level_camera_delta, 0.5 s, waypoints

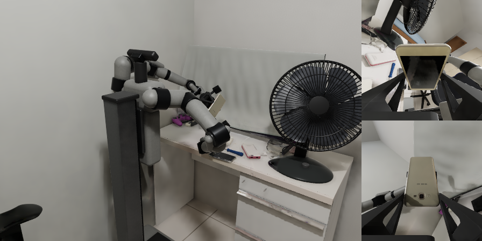R 175 505 1454, 9 -56 82, 55 72 42, 78. L 204 456 1501, 47 15 -87, -55 -72 -42, 78. Camera 715, 0 34 94, 100 0 0

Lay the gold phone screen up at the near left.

R500501500500499499512 L500500500500502500490
